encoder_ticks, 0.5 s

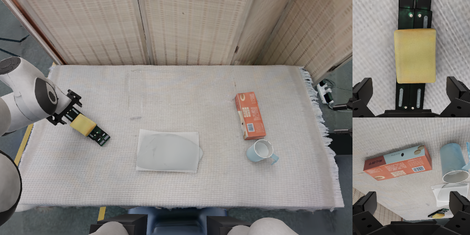R joints -63 17 13 -109 32 96 -1, 427 -547 243, 18 68 -71, -96 26 0, 85. L joints 9 10 14 -134 -6 146 104, 479 457 129, 3 0 -100, -86 52 -3, 85. Camera 154 3 852, 40 1 -92, 3 -100 0
1329,2243,2200,808,2414,3141,2036,85,2152,2163,2207,520,1978,3704,3235,85

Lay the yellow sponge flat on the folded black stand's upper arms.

1329,2243,2200,808,2414,3141,2036,85,2139,2146,2219,509,2007,3681,3196,85
